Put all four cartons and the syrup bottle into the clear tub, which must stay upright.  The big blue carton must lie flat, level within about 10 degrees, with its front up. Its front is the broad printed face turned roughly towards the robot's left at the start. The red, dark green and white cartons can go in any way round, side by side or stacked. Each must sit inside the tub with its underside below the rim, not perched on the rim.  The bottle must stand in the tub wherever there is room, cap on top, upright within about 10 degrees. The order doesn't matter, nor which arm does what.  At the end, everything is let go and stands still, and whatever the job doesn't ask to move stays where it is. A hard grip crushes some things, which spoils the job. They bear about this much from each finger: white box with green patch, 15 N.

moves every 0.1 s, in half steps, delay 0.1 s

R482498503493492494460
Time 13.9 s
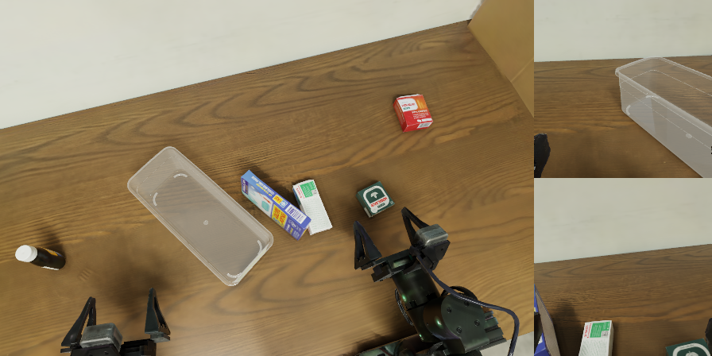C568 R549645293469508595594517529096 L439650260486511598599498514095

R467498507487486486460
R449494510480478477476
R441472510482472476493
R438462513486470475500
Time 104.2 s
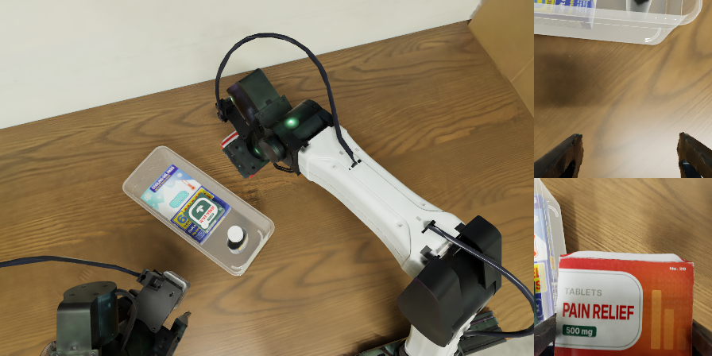C568 R486651328467588534572500570067 L460655255526587543587499450054

R426496476502492501490
R425496478502492501490
R426496476502492501490
R426496476504492501490
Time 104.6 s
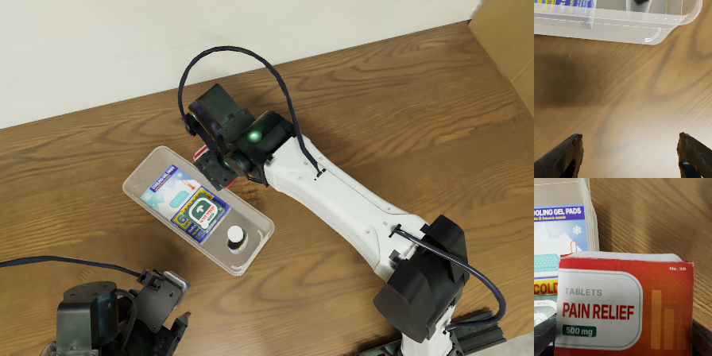C568 R472652322465588531566500575067 L460655255526587543587499450054

R426496476504492501490
R451494488
R455494491502498501490
R460492494502498501490
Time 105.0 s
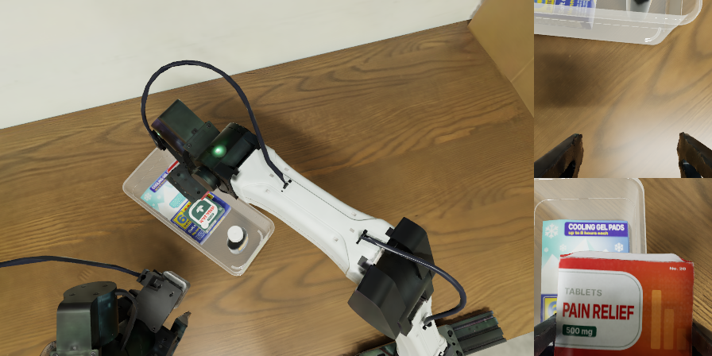C568 R461653317464589529562500579067 L460655255526587543587499450054

R456492493503496503490
R467494492
R473494494
R476494497502498501490
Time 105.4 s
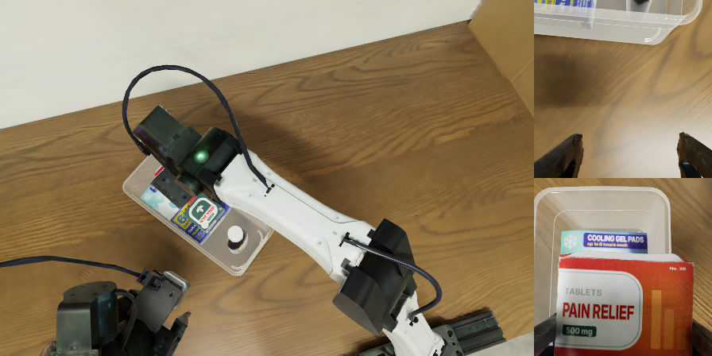C568 R455653315462588528560500580067 L460655255526587543587499450054

R477494500
R480496498
R482494499
R482494499502498501490
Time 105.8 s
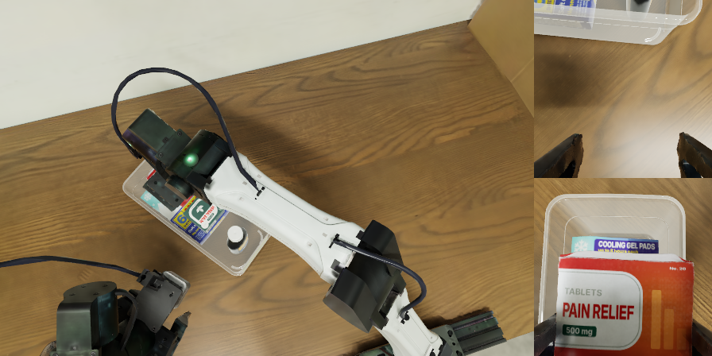C568 R452654313462588527559500581067 L460655255526587543587499450054

R482494499
R484494499
R489494501
R493494504
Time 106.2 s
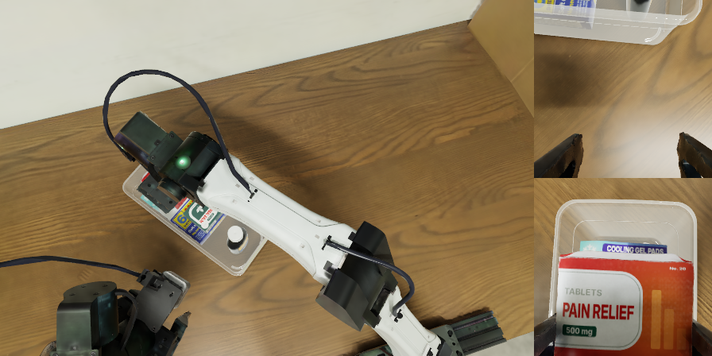C568 R450654312462588527558500582067 L460655255526587543587499450054

R496494505
R498494506
R498494506
R498494506
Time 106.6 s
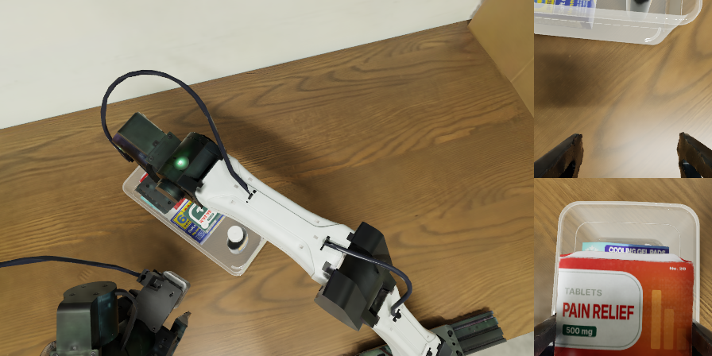C568 R449654312462588527558500582067 L460655255526587543587499450054

R498496506
hold
hold
hold
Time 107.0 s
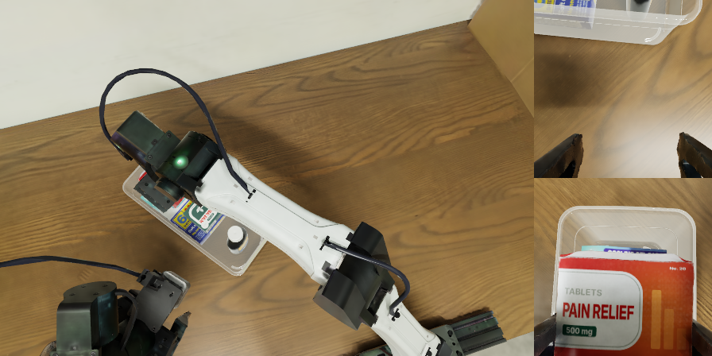C568 R449653313462588528558499581067 L460655255526587543587499450054

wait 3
R487512509
R477524516
R477554514
R487572509497500497490
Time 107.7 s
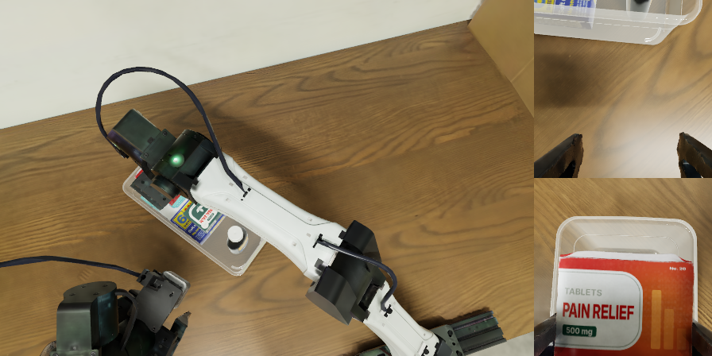C568 R446656315461587528558500581067 L460655255526587543587499450054

R496562501
R506540495499500498490
R506518495501500502490
R508520494
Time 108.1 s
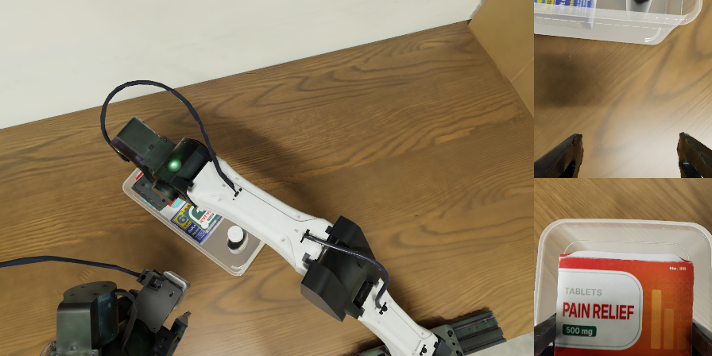C568 R444663316460587529558500581067 L460655255526587543587499450054

R508508494501500502490
R508500494502500501490
R506492495
R503490497
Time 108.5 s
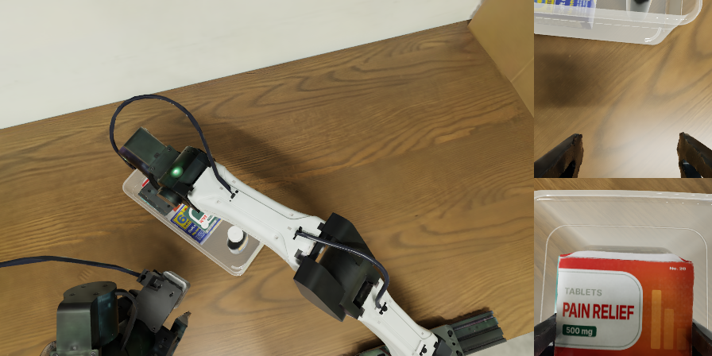C568 R444669316462588528558499581067 L460655255526587543587499450054

R506498495499500502490
R506502493
R506504495
R506510493498498499490
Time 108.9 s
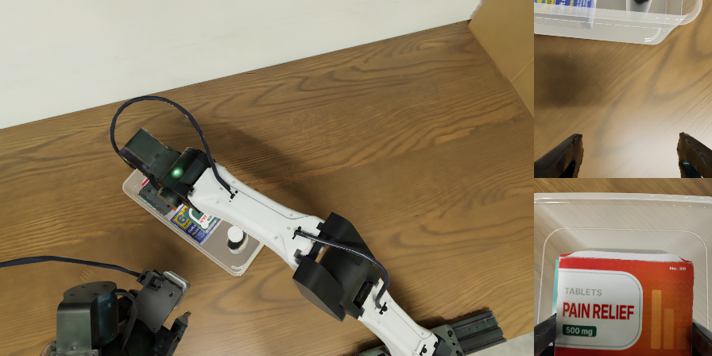C568 R444670316461587529558499581067 L460655255526587543587499450054

R507508492
R506504493
R506504493
R506504493
R506504493
R506504493
R506502493
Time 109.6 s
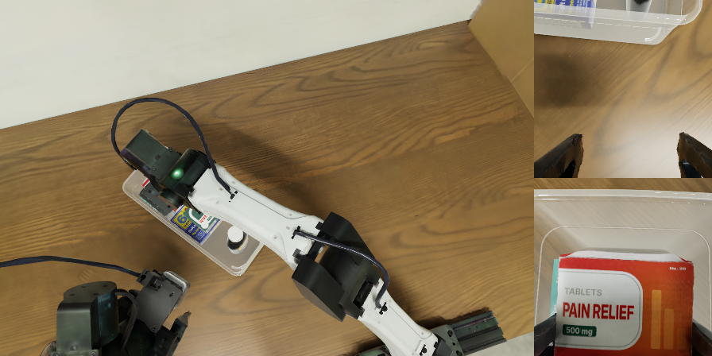C568 R445672316462588528558499581067 L460655255526587543587499450054

R503496497
R502492499
R502492499
R502492499
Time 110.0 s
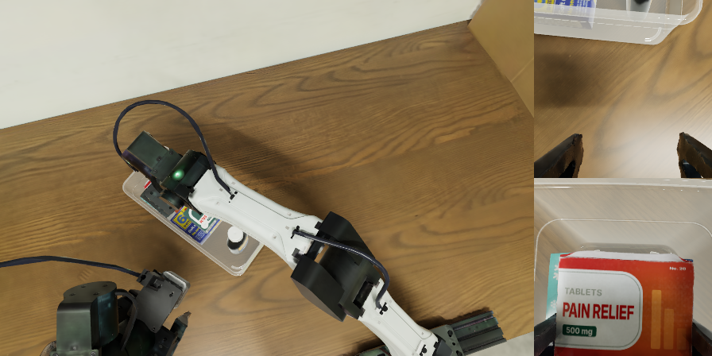C568 R445672316462588528558499581067 L460655255525587543587499450054

R502492499
R501492498
R500492500
R500492500
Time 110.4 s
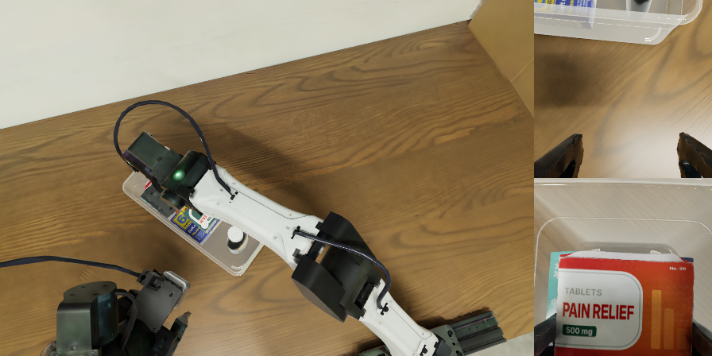C568 R445672316462588528558499581067 L460655255525587543587499450054

R500492500500500500514
R498492499500500500512
R498492501502500501510
R494490505
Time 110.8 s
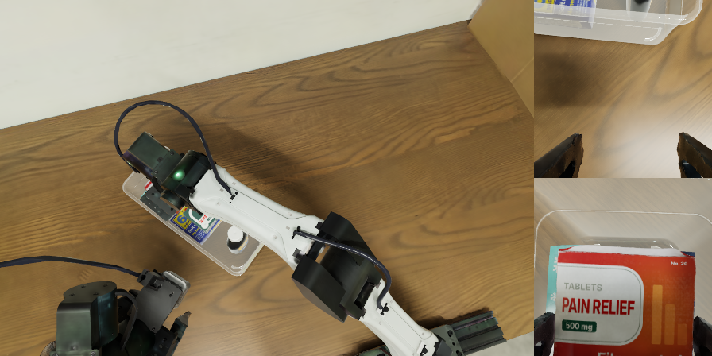C568 R446673315463589527558499581079 L460655255525587543587499450054

R494490505
R494490505
R492468506503500505500
R489446507505500506500
R491428508505500506500
R492426506
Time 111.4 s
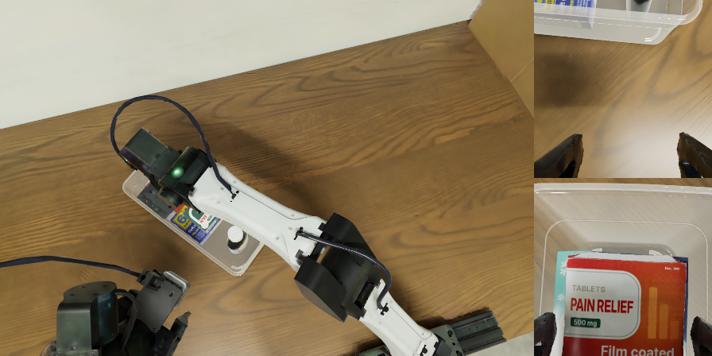C568 R445668316462588528558499581079 L460655255525587543587499450054

R513432520501504502500
R529438538501508502500
R548468548500510500500
R566486559498514499500
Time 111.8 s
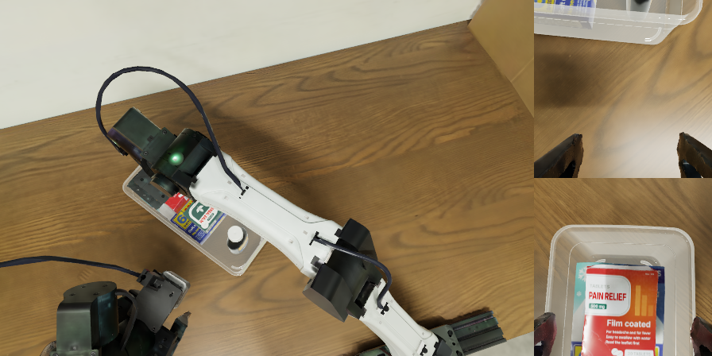C568 R447654317460587530559499581079 L460655255525587543587499450054

R575500558499514498500
R575502551499512498500
R575506543497510497500
R576512539497510497500
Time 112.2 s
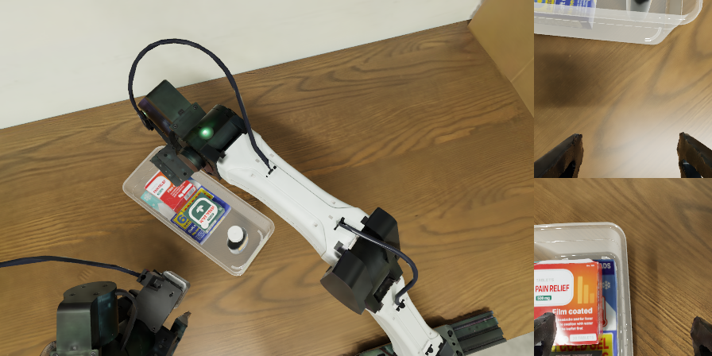C568 R459650328462586534566499575079 L460655255525587543587499450054

R579518538497510497500
R580518534495510496500
R581520530495510496500
R579520528497510497500
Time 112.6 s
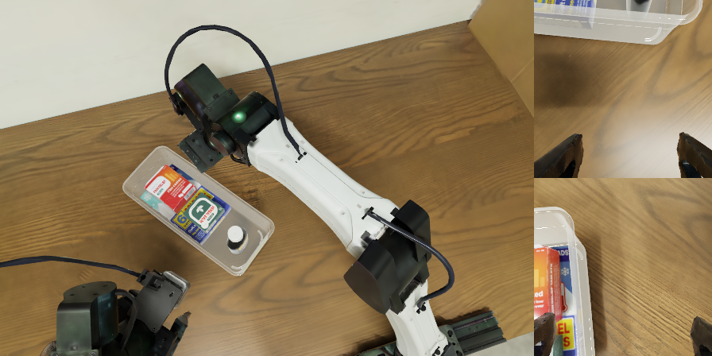C568 R471650334465586537570499571079 L460655255525587543587499451054

R558518517497506497500
R553518511495506496500
R548520508496504499500
R550522508494506498500
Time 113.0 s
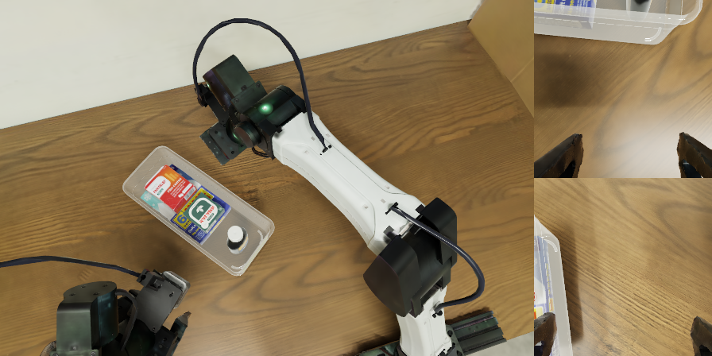C568 R479650337466586538573498569079 L460655255525587543587499451054

R544520507494506498500
R534524504495504496500
R529528500495502496500
R527530502495502496500
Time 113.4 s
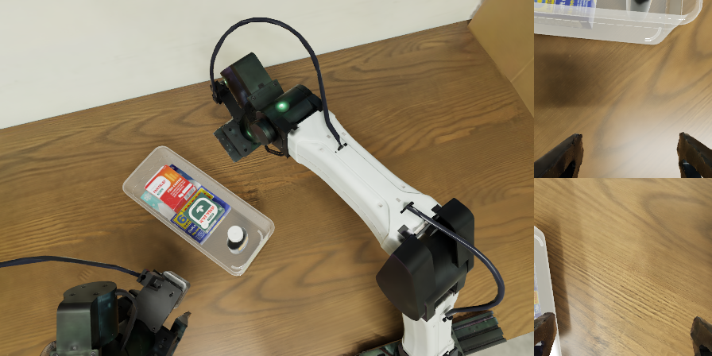C568 R485651338467586539575499567079 L460655255525587543587499451054

R529530502495502496500
R527528502494504498500
R527526502492504498500
R525526501492504498500
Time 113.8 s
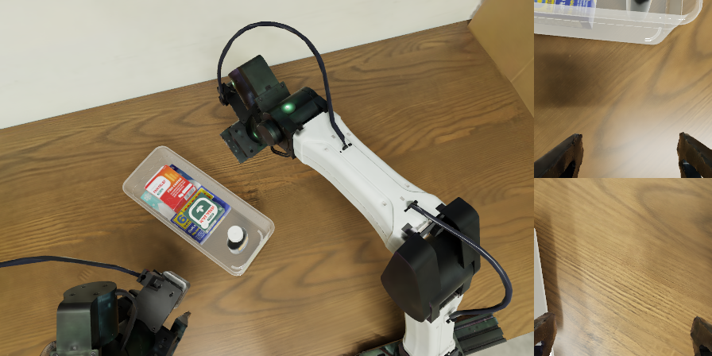C568 R488653339468587538575499566079 L460655255525587543587499451054

R521524500495502496500
R518524497495502496500
R513520498
R513518500
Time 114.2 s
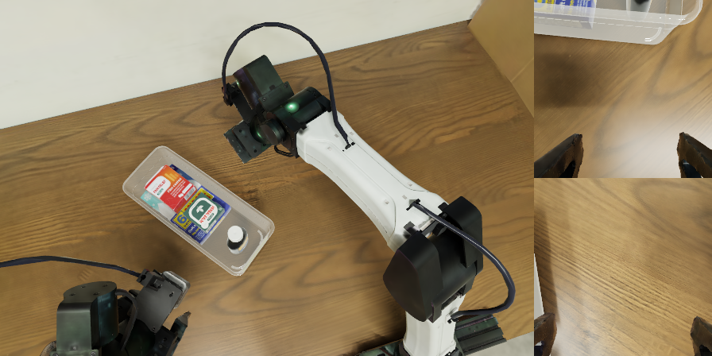C568 R489654339468587538576499565079 L460655255525587543587499451054

R513518500
R511518499
R511516499
R504510499
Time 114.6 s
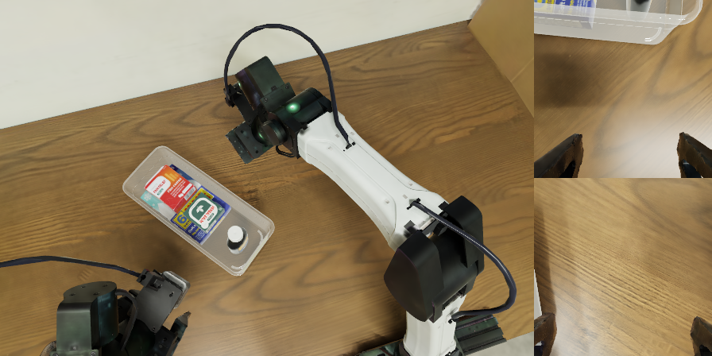C568 R490655339469588537576499565079 L460655255525587543587499451054

R502506499
hold
hold
hold
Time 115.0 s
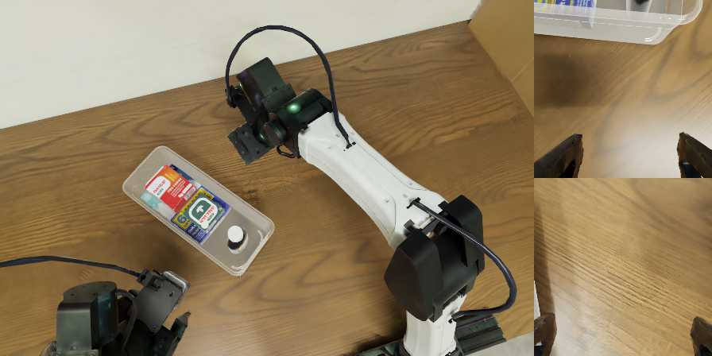C568 R491656339470588537576499565079 L460655255525587543587499451054

hold
hold
hold
hold
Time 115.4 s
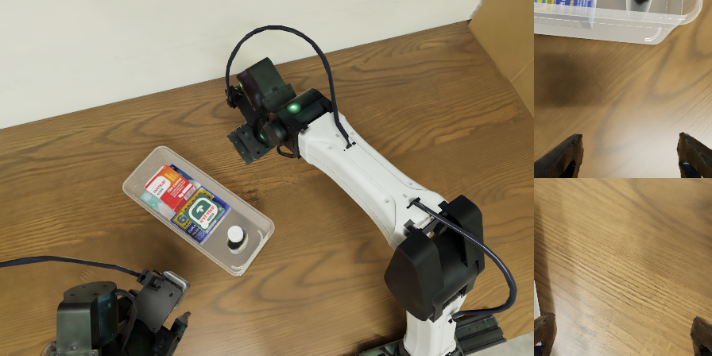C568 R491656339470588537576499565079 L460655255525587543587499451054

hold
hold
hold
hold
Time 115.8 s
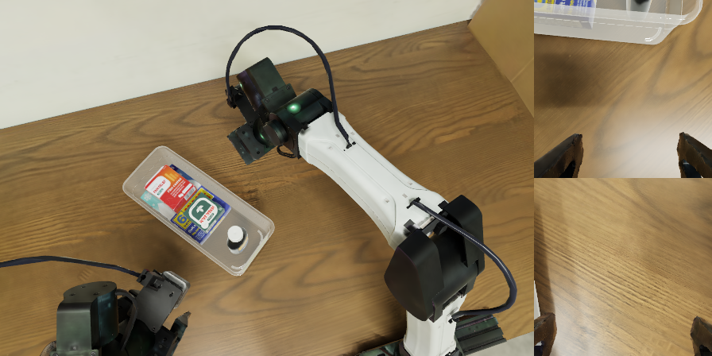C568 R491656339470588537576499565079 L460655255525587543587499451054

hold
hold
hold
hold
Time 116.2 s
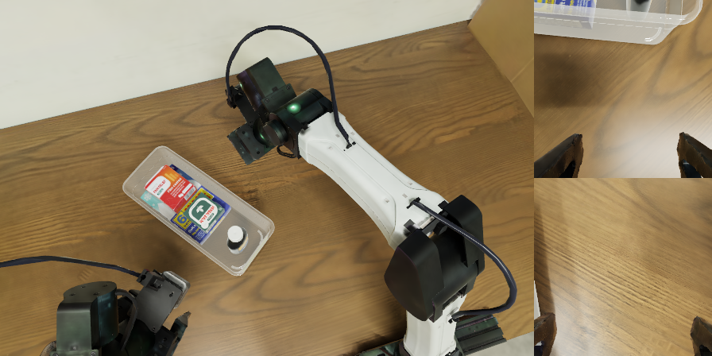C568 R491656339470588537576499565079 L460655255525587543587499451054

done
